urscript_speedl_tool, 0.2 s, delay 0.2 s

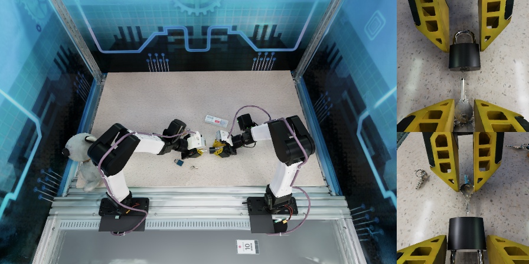R 74 916 441, -85 51 -10, -8 5 100, 31. L 2 915 436, 76 64 8, 8 3 -100, 16. Camera 946, -1 86 51, 100 1 0

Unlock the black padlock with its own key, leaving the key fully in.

speedl(in_tool([0.002, 0.002, -0.002, 0.00, 0.00, 0.00]), a=5) # right
rq_move(255) # right
speedl(in_tool([-0.002, -0.002, 0.000, 0.01, -0.01, -0.01]), a=5) # left
rq_move(255) # left
